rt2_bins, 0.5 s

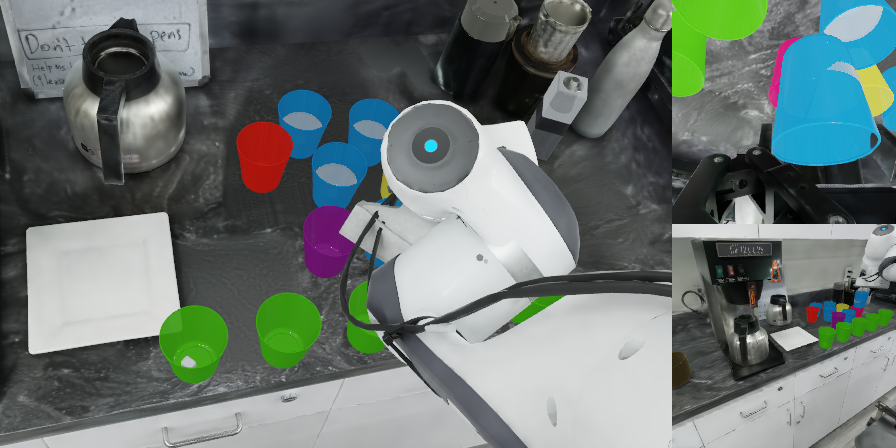R 588 -187 191, 38 -43 -82, 74 67 0, 73. Camera 178 164 854, 49 -26 -83, -24 -96 15

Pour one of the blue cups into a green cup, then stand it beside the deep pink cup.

0 144 72 127 127 127 129 158
